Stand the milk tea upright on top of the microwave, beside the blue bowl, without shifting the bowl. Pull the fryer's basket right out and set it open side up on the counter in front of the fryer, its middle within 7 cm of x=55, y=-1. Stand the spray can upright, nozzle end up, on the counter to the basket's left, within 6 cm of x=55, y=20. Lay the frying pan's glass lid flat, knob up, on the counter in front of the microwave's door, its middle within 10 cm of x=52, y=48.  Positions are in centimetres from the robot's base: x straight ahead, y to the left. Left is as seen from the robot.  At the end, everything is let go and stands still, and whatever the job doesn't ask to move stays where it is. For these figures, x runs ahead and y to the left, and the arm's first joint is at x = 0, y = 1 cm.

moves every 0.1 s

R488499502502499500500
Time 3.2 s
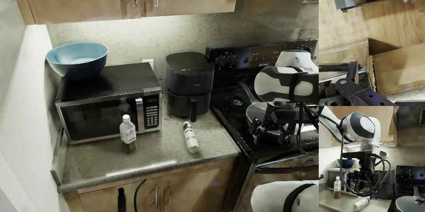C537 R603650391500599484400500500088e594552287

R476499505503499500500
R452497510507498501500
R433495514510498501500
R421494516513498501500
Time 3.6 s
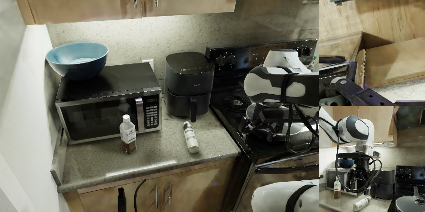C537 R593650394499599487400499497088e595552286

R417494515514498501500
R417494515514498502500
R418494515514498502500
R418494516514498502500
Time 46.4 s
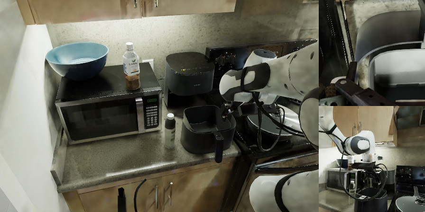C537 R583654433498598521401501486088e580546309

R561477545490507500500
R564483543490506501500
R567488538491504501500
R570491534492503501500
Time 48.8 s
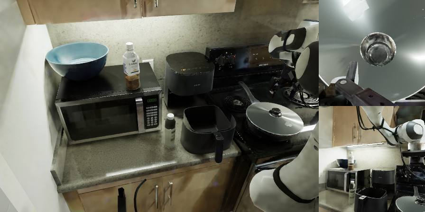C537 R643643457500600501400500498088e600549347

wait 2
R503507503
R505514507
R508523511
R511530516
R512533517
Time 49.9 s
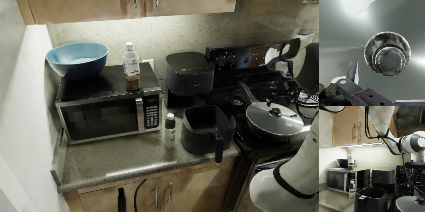C537 R645657461499600499400499498088e605554356

R506517504
R505514503
R505512501
R504512500
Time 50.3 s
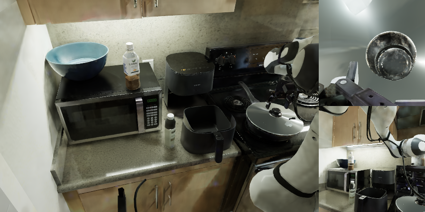C537 R646662462499600499400499498088e606555358

R504511500
R504511499
R504512499
R503510499
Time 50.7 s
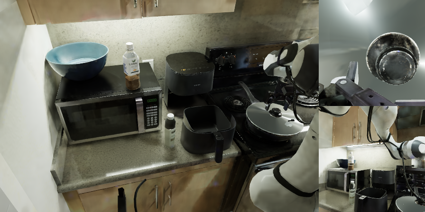C537 R646665462499600499400499498088e606556359

R503507499502501499460
R503504499502501499460
R503502499502501499460
R503502499502501499460
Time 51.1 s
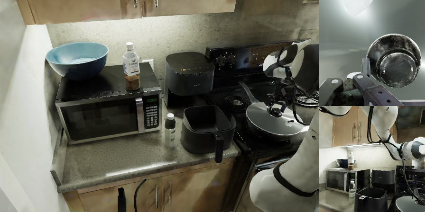C537 R646666462499600498400499498065e606556359

R503502499502501499460
R503502498501500499460
R501501498501500499460
R500500498501500500460
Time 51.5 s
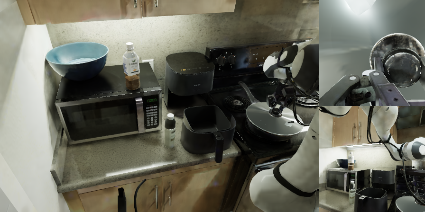C537 R647666463500600500400500498040e607556359

R500500498501500500460
R500500498500500500460
R500500498
R500500498
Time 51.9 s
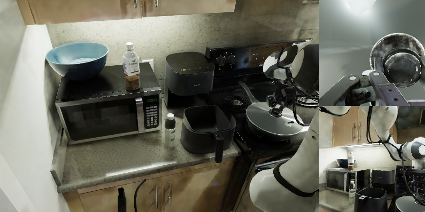C537 R647666463500600500400500498040e606555359

R500500498
R499500498
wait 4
R497490496
R494479494500498500490
R485459487500497500490
R475440482500495500490
R460429476500494500490
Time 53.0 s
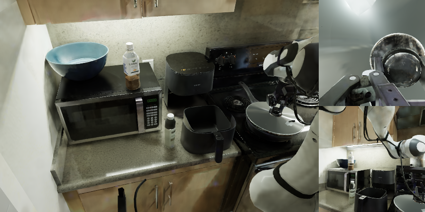C537 R644661459500600499400500497040e604553355

R448426473501493500490
R435439472502493500490
R426453471502493500490
R422467470502494500490
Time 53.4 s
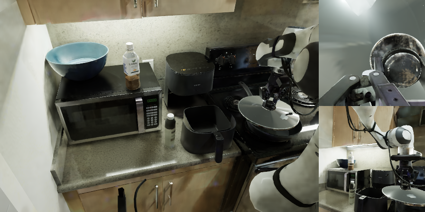C537 R629648453500600498400500490040e596548343

R420475471502495500490
R421479471502496500490
R423479472503496500490
R424478473503496500490
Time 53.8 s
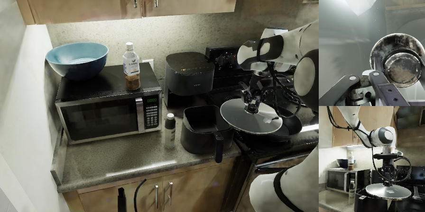C537 R602646443500600497401499484040e589545330

R424477475503496500490
R424477476503496500490
R424477476503496500490
R423477476503496500490
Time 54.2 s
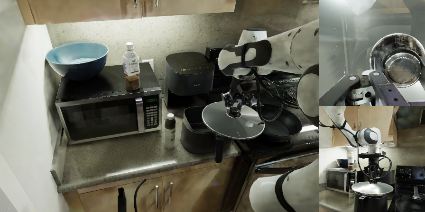C537 R579645434500600498402499478040e584545321

R423477476503496500490
R423477476503496500490
R423478476503496500490
R423478477502496500490
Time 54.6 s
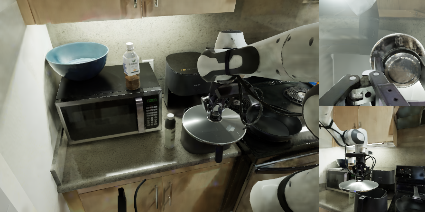C537 R557644426500600498404500473040e582545314

R422478477502496500490
R421478478502496500490
R420477479502496501490
R418476480502496501490
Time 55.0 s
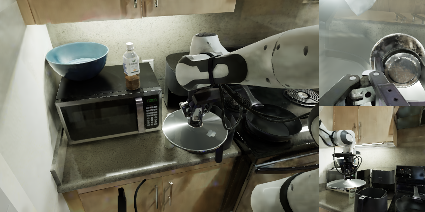C537 R538643418502600499405501469040e580545311

R417475481501496502490
R415475482501496502490
R413476482500496502490
R411479483499495502490
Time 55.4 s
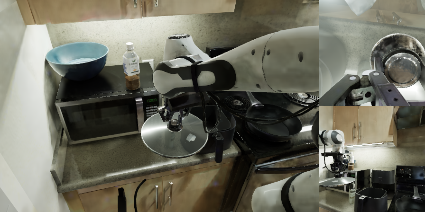C537 R516641410502600501406502465040e579546311

R411481484498495502490
R411488488499495501490
R411494491499495501490
R412506497499496502490
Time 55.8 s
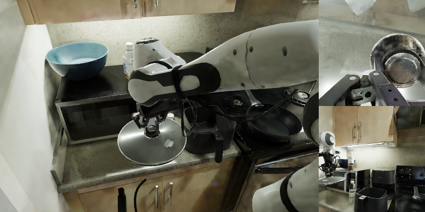C537 R494642402503600502408503460040e576546320

R412516502498496503490
R416528511498497504490
R419537516498497504490
R425545521498498504490
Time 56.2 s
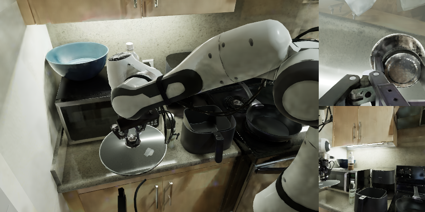C537 R474655400504600502411505455040e570550342

R429550524498499504490
R434552527498500504490
R436553529498500504490
R442547528499501504490
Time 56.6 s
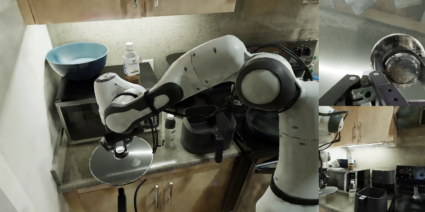C537 R460675404504600500412503452040e560562361

R447541527500501504490
R457529524500501504490
R465519522501502504490
R472511520502502504490
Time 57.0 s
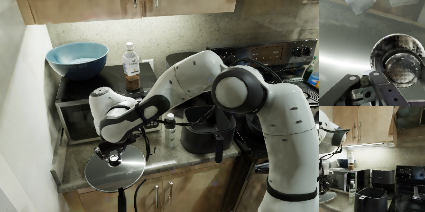C537 R453689406503600498413502452040e553572369

R476507519502502504490
R480507517502502503490
R481508516502502503490
R482506515502502503490
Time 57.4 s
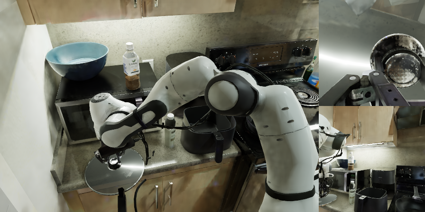C537 R451697407503600498413502451040e550577372

R483503515502502503490
R484497514502502503490
R486497513502502502490
R487497513502502502490
R487497513502502502490
R487497512502502502490
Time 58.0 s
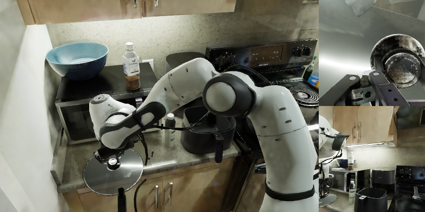C537 R450697408502600499413501452040e549578372

R488497512502502502490
R489497511501502502490
R492497508
R494497505
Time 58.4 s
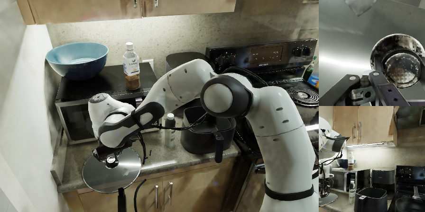C537 R448697411501600500412501453040e548579373

R497497502
R499497499
R501497498
R501497497
R501497498
R502497498
R502497498
R502497498
R502497499
R502497499
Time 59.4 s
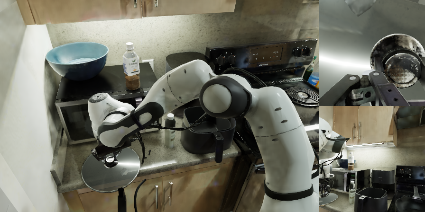C537 R446697411500600500412500453040e548580373

R502497499500500500540
R502496499500500500540
R502496499500500500540
R503499498500500500540
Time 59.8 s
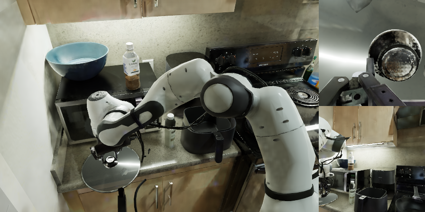C537 R446695412499600501412500453061e548579373

R505495497499500499531
R506489496498500499522
R507468494499500499513
R508449492
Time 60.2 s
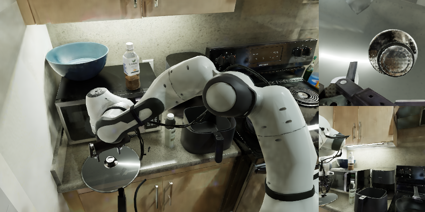C537 R446689411500600500411500454088e549576371

R513438486
R518435481
R523444478
R525453478
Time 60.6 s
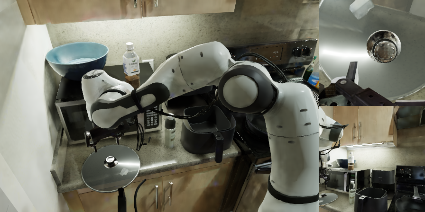C537 R448669406500600500411500454088e554567364

R524466481
R522474484
R518483489
R514489493
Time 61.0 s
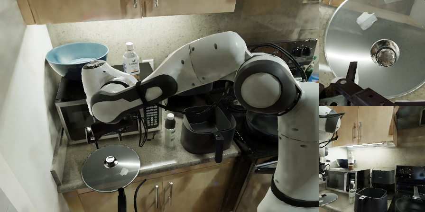C537 R452659401500600501411501454088e559560357

R510496497
R507501499
R505504501
R504504501
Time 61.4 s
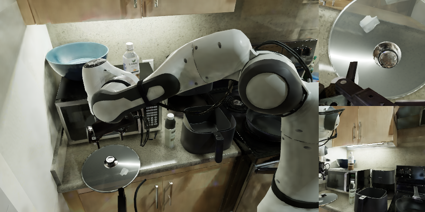C537 R454658400501600501411501454088e560558355

R503504502
R502503502
R501503502
R500502501
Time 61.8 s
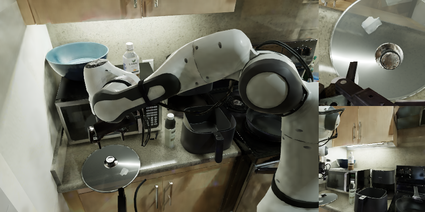C537 R455659400501600500412501453088e561558355

R498501500
R497501500
R497500500
R498501500
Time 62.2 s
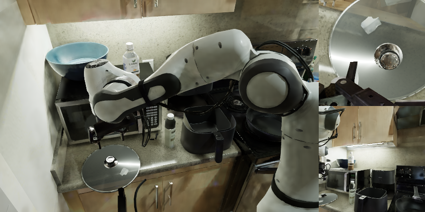C537 R455659400501600500412501453088e561558355

hold
hold
hold
hold
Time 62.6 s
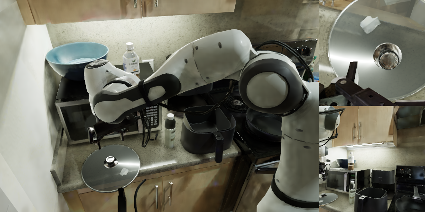C537 R454659400500600500412501453088e561558355

hold
hold
hold
hold
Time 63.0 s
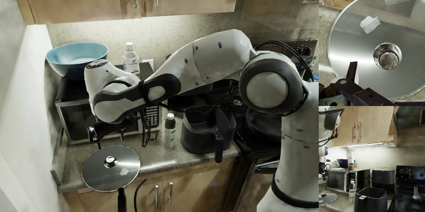C537 R454659400500600500412501453088e561558355

hold
hold
hold
hold
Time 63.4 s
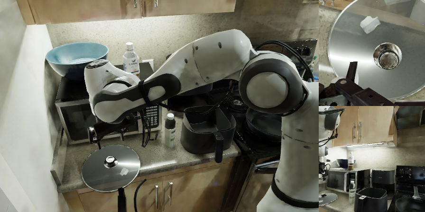C537 R454659400500600500412501453088e561558355

hold
hold
hold
hold
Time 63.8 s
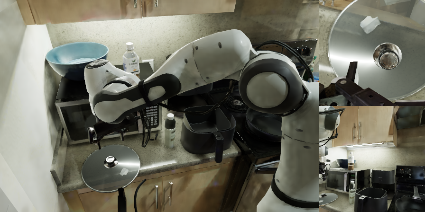C537 R454659400500600500412501453088e561558355

done
